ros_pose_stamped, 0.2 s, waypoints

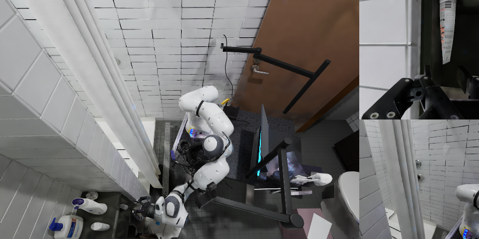R 238 627 -28, 97 1 -24, -1 100 0, 37. Camera -79 699 1120, 16 -55 -82, -96 -27 0
pose: {position: {x: 0.2382, y: 0.6267, z: -0.0278}, orientation: {x: -0.002, y: 0.787, z: 0.004, w: 0.617}}
gripper: {position: 0.0374}

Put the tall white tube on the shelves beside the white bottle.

pose: {position: {x: 0.2724, y: 0.6365, z: -0.0396}, orientation: {x: -0.002, y: 0.787, z: 0.003, w: 0.617}}
gripper: {position: 0.0276}
